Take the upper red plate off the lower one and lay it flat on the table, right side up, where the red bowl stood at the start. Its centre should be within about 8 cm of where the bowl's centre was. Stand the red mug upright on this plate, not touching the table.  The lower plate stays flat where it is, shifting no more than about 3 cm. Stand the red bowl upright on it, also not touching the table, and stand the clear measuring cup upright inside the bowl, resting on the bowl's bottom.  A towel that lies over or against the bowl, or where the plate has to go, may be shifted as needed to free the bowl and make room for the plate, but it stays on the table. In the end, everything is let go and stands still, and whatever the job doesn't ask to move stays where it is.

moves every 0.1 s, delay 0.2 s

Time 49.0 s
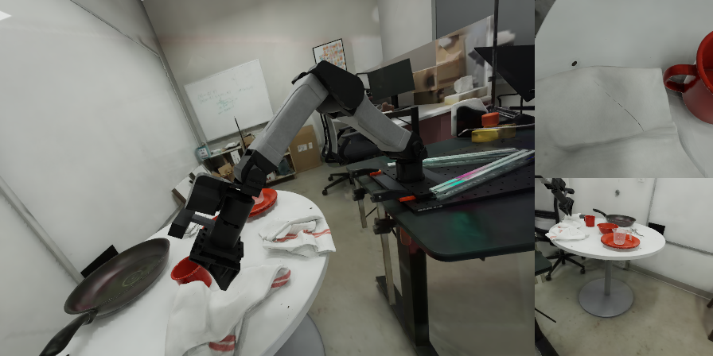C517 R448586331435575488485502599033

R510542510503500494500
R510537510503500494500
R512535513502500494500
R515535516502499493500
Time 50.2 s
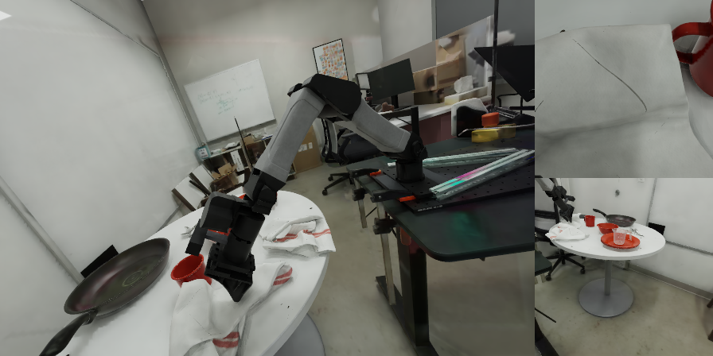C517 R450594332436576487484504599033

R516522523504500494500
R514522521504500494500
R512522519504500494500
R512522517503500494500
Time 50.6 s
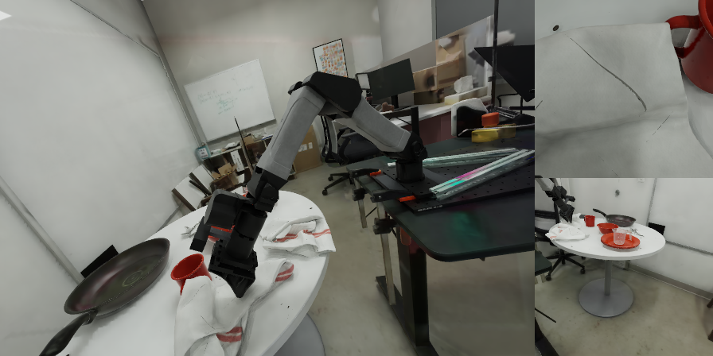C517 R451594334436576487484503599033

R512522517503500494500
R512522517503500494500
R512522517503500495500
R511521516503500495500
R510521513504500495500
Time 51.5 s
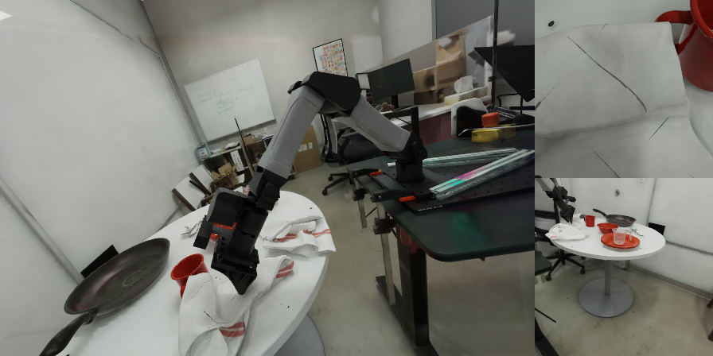C517 R452594336436576486483504598034

R508517508503501496500
R508517508503501496500
R508517507503501496500
R508517507503501496500
R508517506503501496500
R508516506503501496500
R508516506503501496500
R508516506503501496500
R508516506503501496500
R508516506503501496500
R508516506503501496500
R507516506503501496500
R507516506503501496500
R507516506503501496500
R507516506503501496500
R507516506503501496500
R507516506503501496500
R507516506503501496500
R507516506502501496500
R504506503502501496500
R502496501503501496500
R501482501502501497500
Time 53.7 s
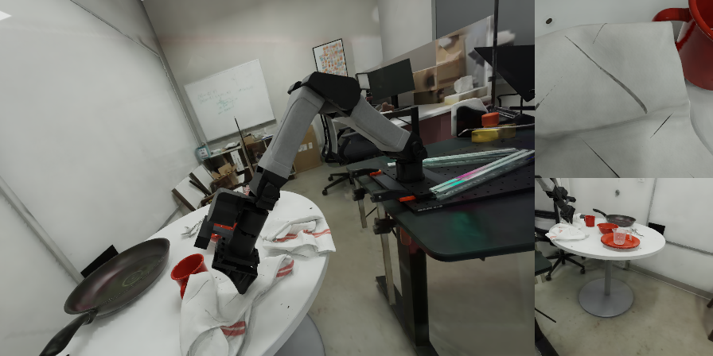C517 R452595337437576486483503598034

R499469500
R497454506
R493440511499500505500
R487430524498507510500
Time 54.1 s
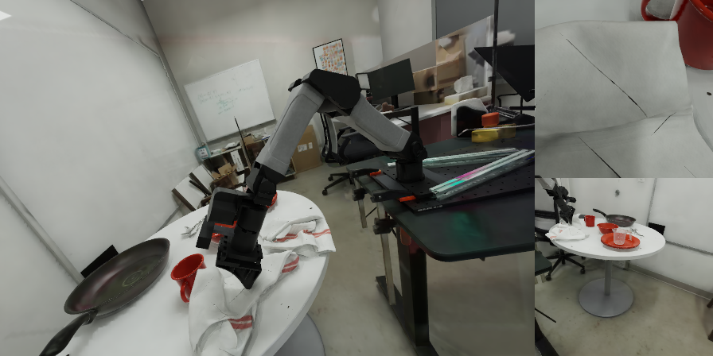C517 R457595340445583491484501599034

R480433514496506514500
R480430521497511516500
R484442524498513515500
R487450531499515513500
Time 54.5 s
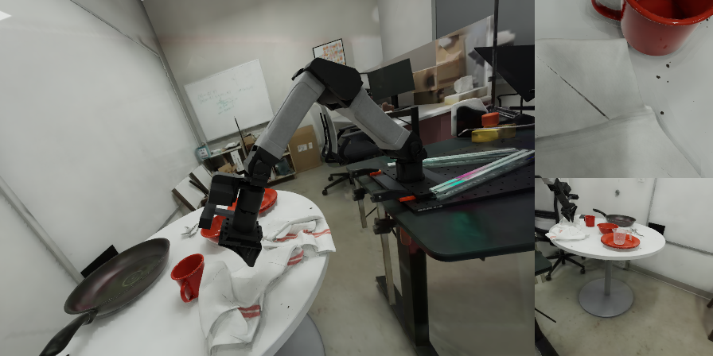C517 R459587351446584496489497599034

R486455535499516513500
R484456535498517514500
R484455534498516515500
R482454533498516517500
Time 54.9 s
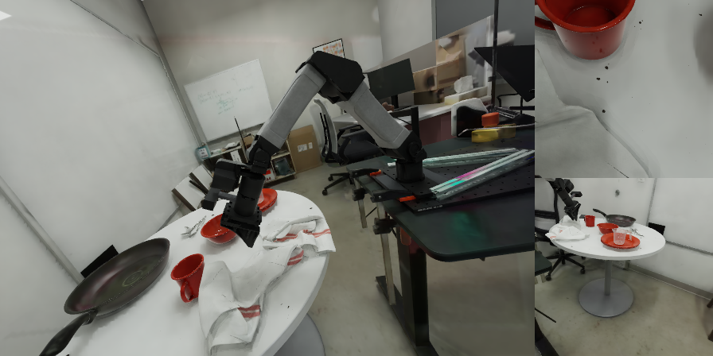C517 R460583365445583508503493600034

R481453533499516517500
R481453534499516517500
R480454534499516517500
R480455535499516517500
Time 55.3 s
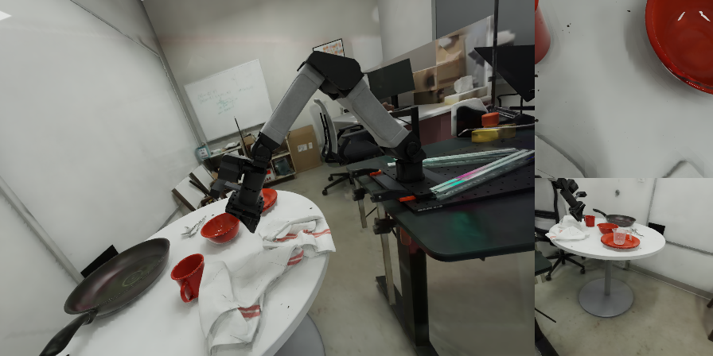C517 R461582379445581519518489598034

R480455536500516517500
R481455536500516517500
R481454536501516517500
R481454537501516518500
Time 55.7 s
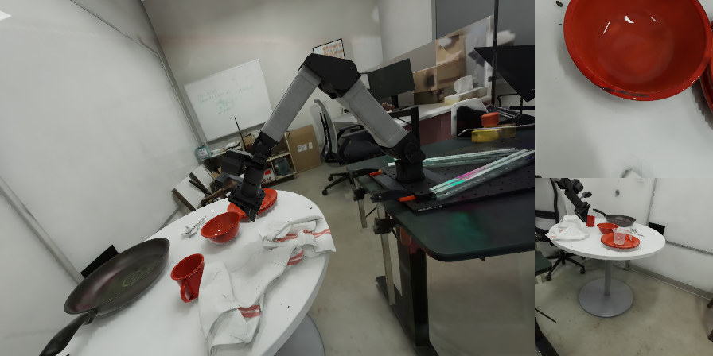C517 R462580394447579530534487593034

R479453537501515518500
R479453538502515518500
R478453539502515518500
R475452539503516519500
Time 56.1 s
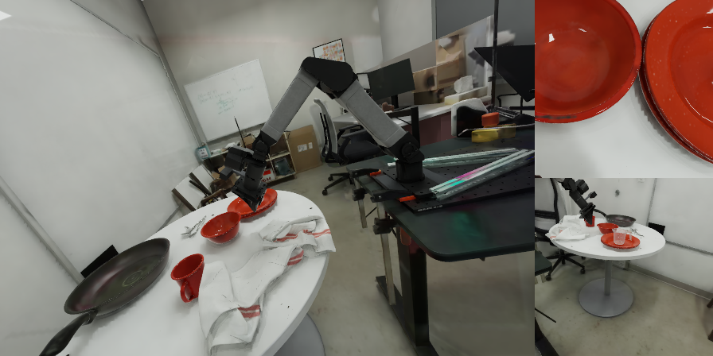C517 R463579409451577541548485586034

R472451540503516519500
R470451541503516520500
R471457539503515518500
R474466527502511515500
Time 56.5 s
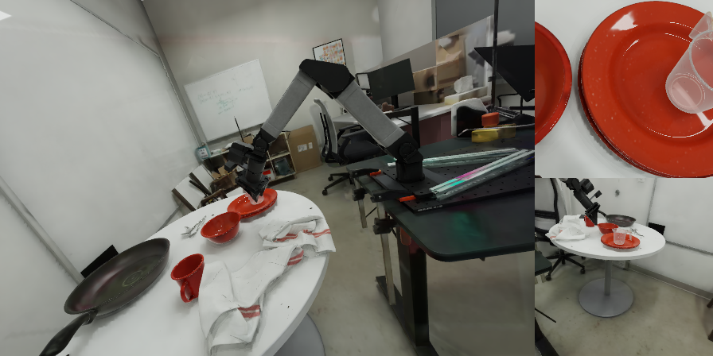C517 R464576423455573551561484577034

R476472521502507513500
R476473516501504512500
R475470517501503512500
R473468517501502513500
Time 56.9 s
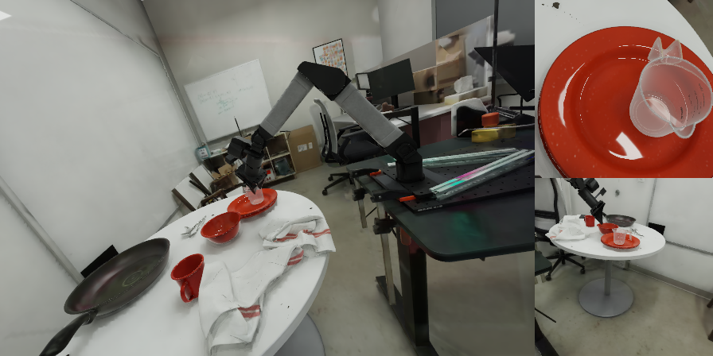C517 R464573434458570558570484570034

R473468513501501513500
R473470509501499512500
R473472506501498511500
R472472506501498511500
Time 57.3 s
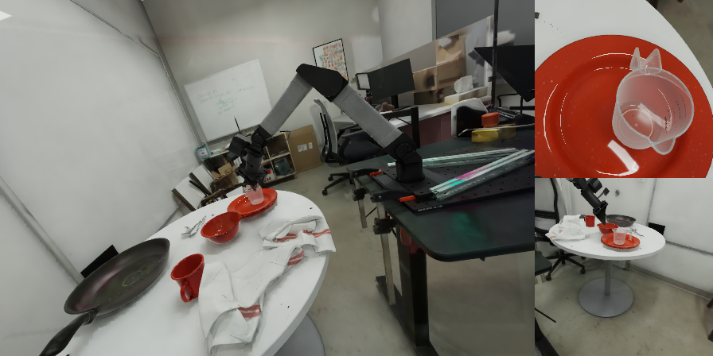C517 R465572440460569560573485566034

R472471506500498512500
R472471506500498512500
R472471503500498512500
R472471500501498512500
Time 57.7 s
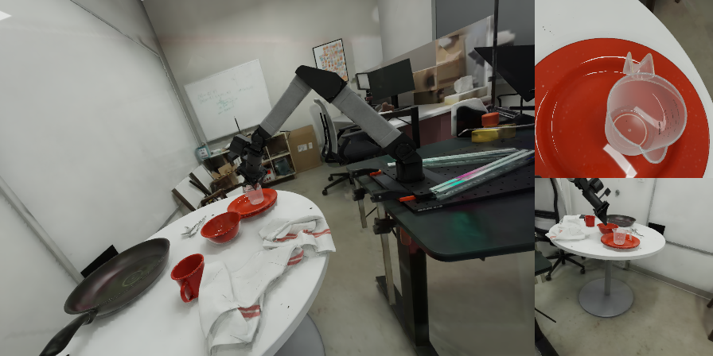C517 R465572443460569561574485566034

R472472498501498512500
R472472497500498511500
R472472497500498511500
R472472497501498512500
R476475497501498511500
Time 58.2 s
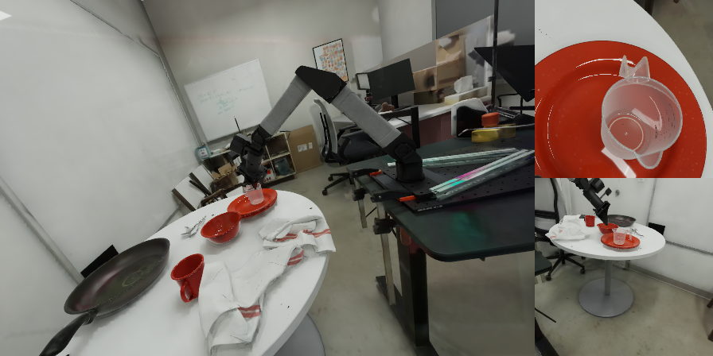C517 R464571444460569561574485566034

R483482496500498508500
R490488496500499505500
R493491497500500503500
R496494497
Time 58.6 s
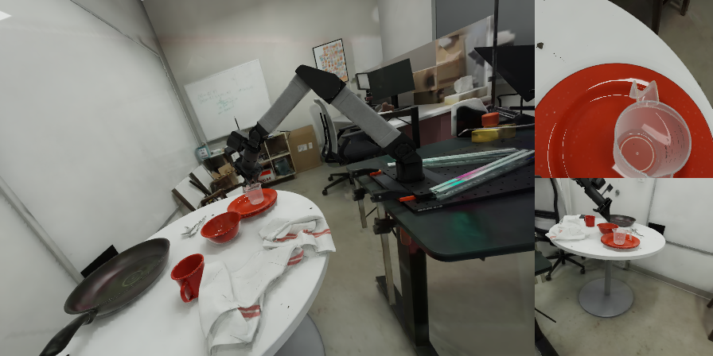C517 R460567445455565560574490567034

R497495497
R500498498
R501499499
hold
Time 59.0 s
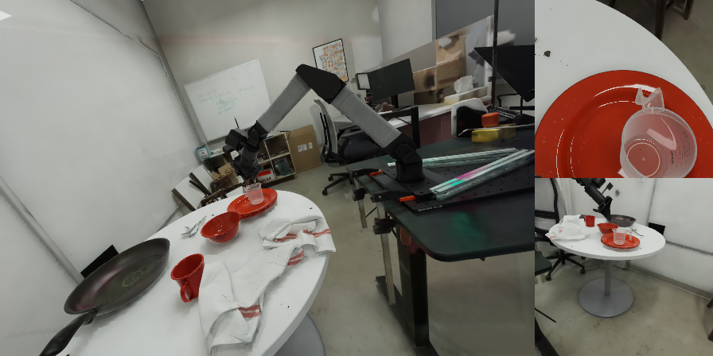C517 R458566444453564560574492567034

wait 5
R492504512
R483508523
R475515533
R479528536
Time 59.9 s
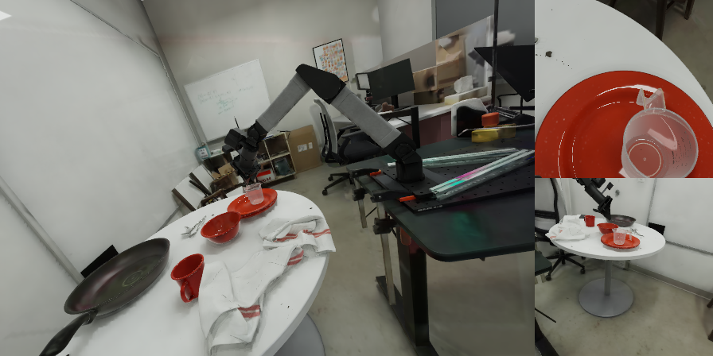C517 R454563445451562561574493567034

R488534533498500495500
R494537526498499495500
R496534519499498496500
R496532515499498497500
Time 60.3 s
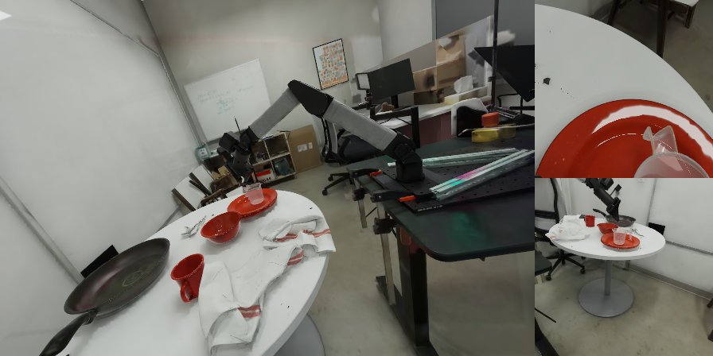C517 R448567453452562562575493565034

R496530514
R498525513
R500523512
R501521511
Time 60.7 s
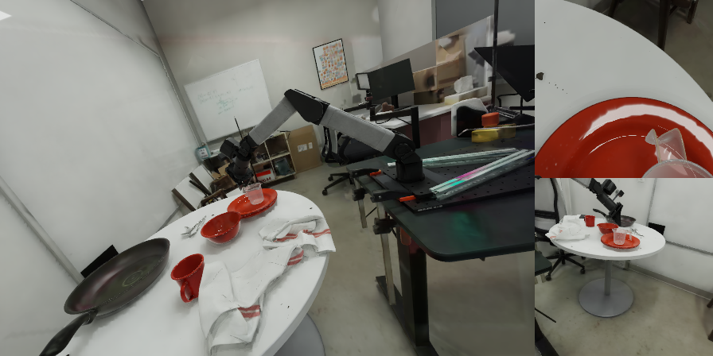C517 R446573456452564561575493566034

R501522510
R502524510
R504527510499499497500
R505529510499499497500
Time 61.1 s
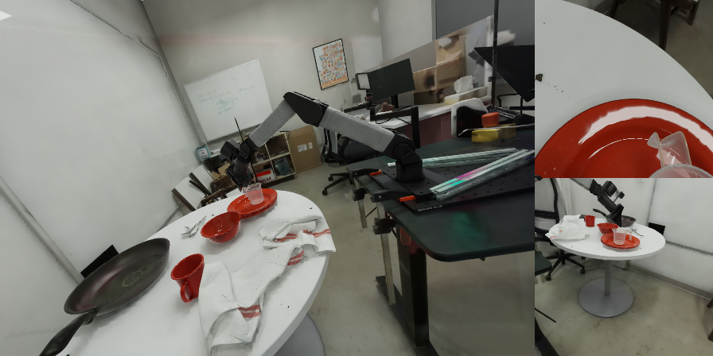C517 R445574456452563561575493566034

R505526509499499497500
R507524508499499496500
R508525507499499495500
R508525507499499495500
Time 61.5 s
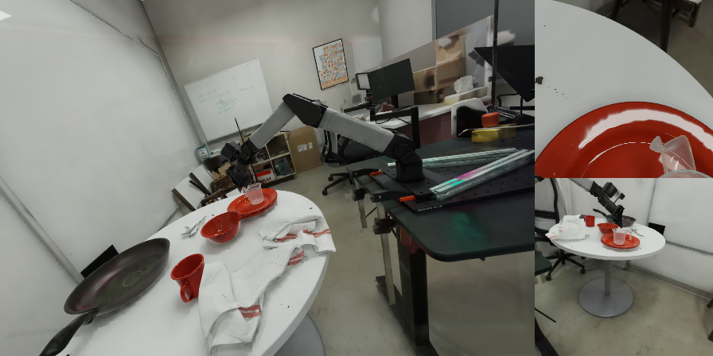C517 R444576457451562561575494566034

R507525506499499496500
R507525506498499496500
R508523505498500495500
R507517503498500496500
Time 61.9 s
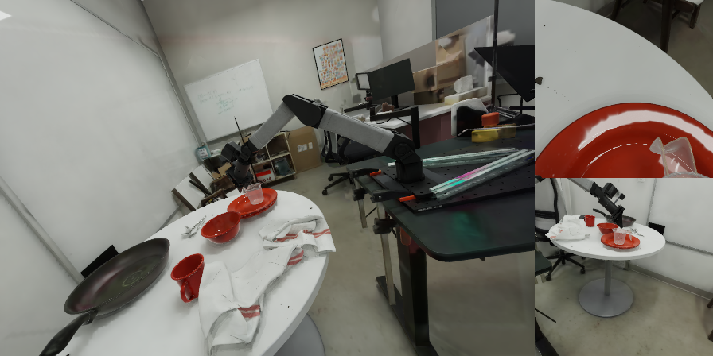C517 R444577458450562561574494567034

R504508500
R501501498
R501499498
R501499498
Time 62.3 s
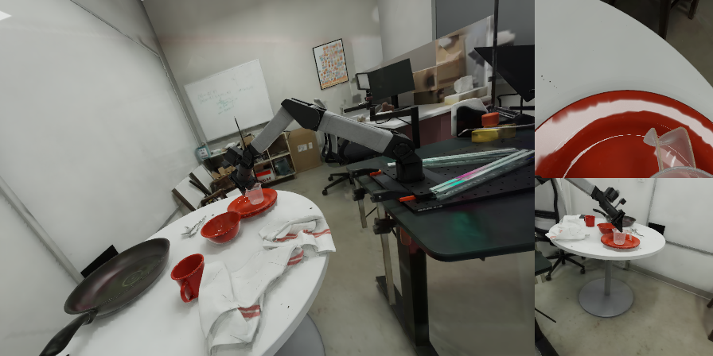C517 R446582459453564560574492567034

R501498498
R500498499
R500498499
R500498499
